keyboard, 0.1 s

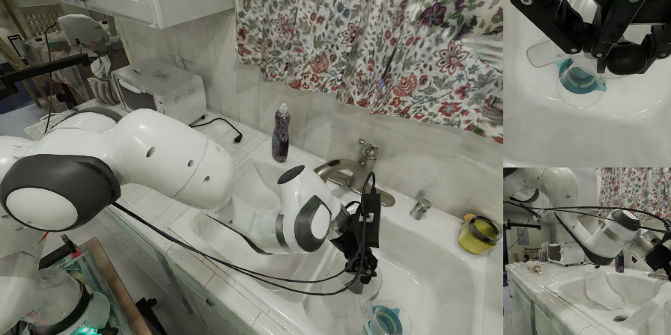R 307 632 278, 65 71 -28, 39 1 92, 35. Camera 687, 0 70 71, 100 0 0

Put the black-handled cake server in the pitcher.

> f4 x35
